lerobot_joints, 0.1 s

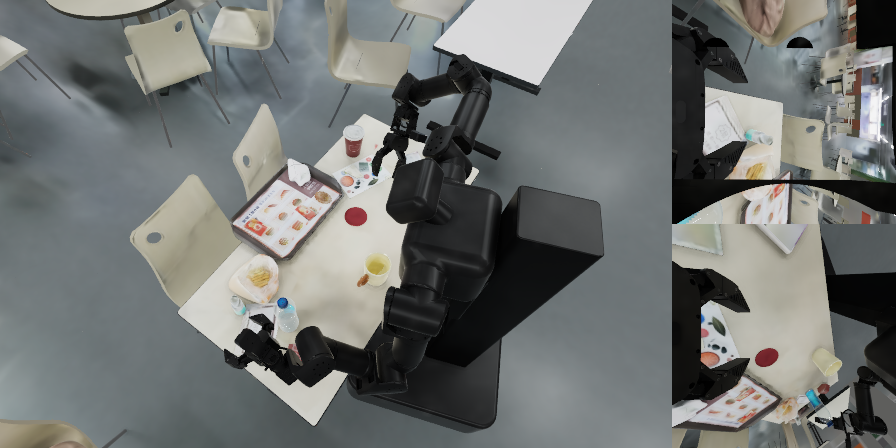R joints -47 -107 87 -89 15 -71 17, 194 -402 85, 7 65 -76, 74 48 48, 89. L joints 0 10 22 -133 -27 68 -63, 480 336 114, 78 -24 -59, -27 -96 2, 108. Camera 92 585 1312, 15 -50 -85, -96 -29 0
{"right_j1.pos": -47.2, "right_j2.pos": -107.0, "right_j3.pos": 86.7, "right_j4.pos": -88.9, "right_j5.pos": 14.9, "right_j6.pos": -70.6, "right_j7.pos": 17.0, "right_grip.pos": 83, "left_j1.pos": -0.2, "left_j2.pos": 9.7, "left_j3.pos": 21.6, "left_j4.pos": -132.8, "left_j5.pos": -26.9, "left_j6.pos": 68.1, "left_j7.pos": -62.6, "left_grip.pos": 100}

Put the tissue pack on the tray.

{"right_j1.pos": -40.6, "right_j2.pos": -113.1, "right_j3.pos": 91.9, "right_j4.pos": -88.8, "right_j5.pos": 13.9, "right_j6.pos": -68.2, "right_j7.pos": 18.0, "right_grip.pos": 84, "left_j1.pos": -0.2, "left_j2.pos": 9.7, "left_j3.pos": 21.6, "left_j4.pos": -132.8, "left_j5.pos": -26.9, "left_j6.pos": 68.1, "left_j7.pos": -62.6, "left_grip.pos": 100}
